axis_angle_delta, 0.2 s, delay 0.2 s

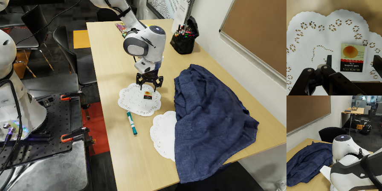R 558 87 39, -1 0 -100, 91 -42 -1, 73. Camera 274 -465 654, 29 62 -73, 94 -34 8

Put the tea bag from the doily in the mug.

position: 0.6 -0.1 -2.2; rotation: 0.18 -0.53 0.83 1.8; gripper: 7.4
